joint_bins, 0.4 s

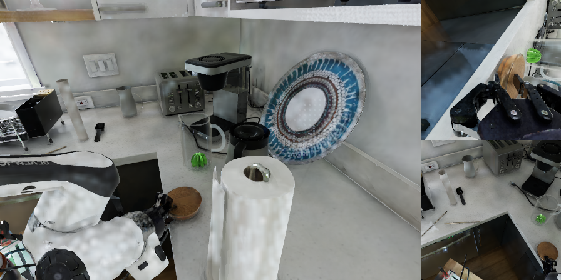R joints 29 -48 -83 -163 30 167 -19, 386 -206 29, 74 34 -58, 54 22 81, 34. Camera 145 -569 514, 65 56 -51, 64 -76 -2

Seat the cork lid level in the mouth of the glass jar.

128 127 127 128 130 128 126 99
